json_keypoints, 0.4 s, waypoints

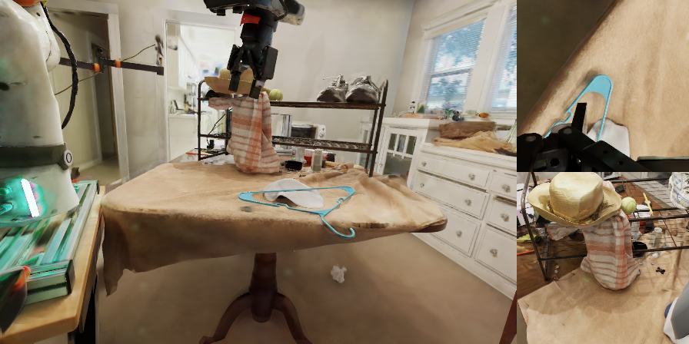R 413 -120 298, -15 17 -97, -14 97 19, 85. Camera 174 -644 256, 48 85 -24, 88 -48 6
{"arm": {"points": [430.5, -140.9, 415.1, 420.0, -171.4, 288.2, 405.8, -69.5, 308.2]}}

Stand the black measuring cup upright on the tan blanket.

{"arm": {"points": [461.6, -138.3, 395.9, 439.9, -133.1, 274.1, 442.3, -74.6, 291.5]}}
